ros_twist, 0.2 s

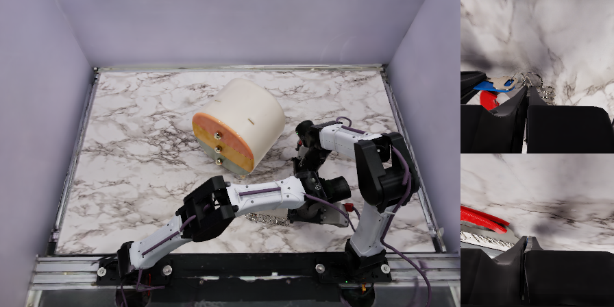R 217 -166 19, -24 27 -93, -16 -96 -24, 3. L 153 -153 27, 7 -17 -98, -98 15 -10, 4. Camera -164 38 965, 49 0 -87, -1 -100 0

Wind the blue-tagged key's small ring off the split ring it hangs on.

right_twist: {linear: {x: 0.000, y: -0.004, z: 0.000}, angular: {x: 0.00, y: 0.00, z: 0.00}}
right_gripper: {position: 0.000}
left_twist: {linear: {x: -0.002, y: -0.001, z: -0.001}, angular: {x: 0.00, y: 0.00, z: 0.00}}
left_gripper: {position: 0.000}
